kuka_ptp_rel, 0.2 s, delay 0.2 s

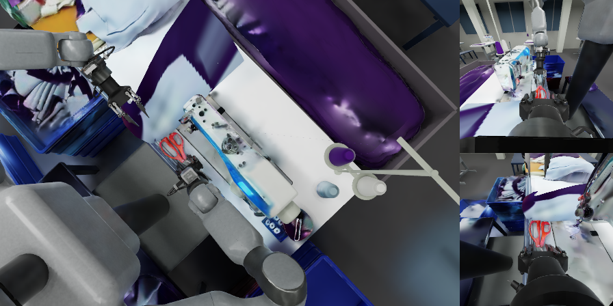R joints 14 57 -105 105 62 -14 4, 286 30 11, 2 53 -85, 100 -5 0, 44. L joints 4 -12 71 -95 -41 -27 48, 287 207 149, -4 -86 -50, -100 4 0, 45. Camera 390 -113 1280, 3 4 -100, 73 -69 0

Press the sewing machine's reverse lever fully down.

R: PTP_REL {A1 2.13, A2 -4.78, A3 -0.51, A4 4.85, A5 0.18, A6 0.09, A7 2.19}
R: GRIP(37.2)
L: GRIP(45.4)
